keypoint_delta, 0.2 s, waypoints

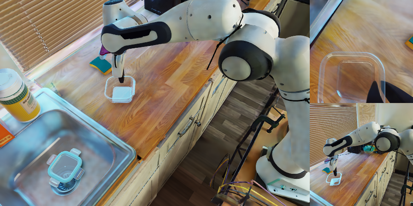R -144 758 648, 0 98 -22, 0 22 98, 9. Camera 984, 0 82 57, 100 0 0

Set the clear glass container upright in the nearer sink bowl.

R500488500499502508499498491
